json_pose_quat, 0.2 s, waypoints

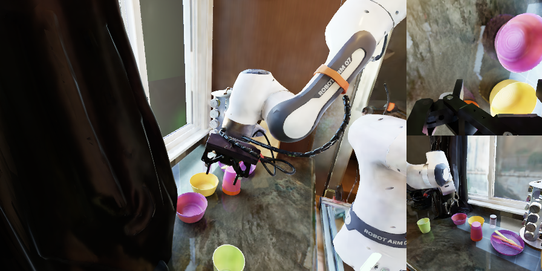R 416 41 157, 22 4 -97, 96 13 23, 88. Camera 234 544 534, 40 -83 -39, -90 -44 0
{"arm": {"position": [0.416, 0.041, 0.157], "rotation": [0.073, 0.652, 0.750, 0.087], "gripper": 0.088}}

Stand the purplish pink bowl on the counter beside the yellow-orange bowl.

{"arm": {"position": [0.411, 0.043, 0.152], "rotation": [0.071, 0.656, 0.748, 0.079]}}
